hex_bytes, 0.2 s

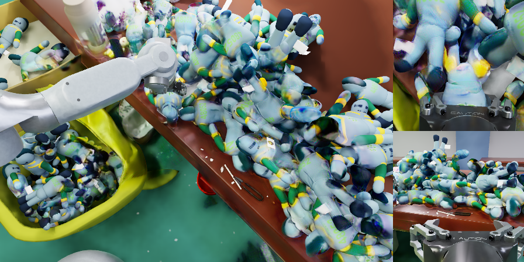R 17 633 -74, 53 29 80, 83 1 -56, 101. L -99 743 492, -1 95 32, 100 2 -2, 73. Camera 785, -1 90 43, 100 1 0

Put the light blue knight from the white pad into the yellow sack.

80080080080080080000078A7D175D829713834AA1
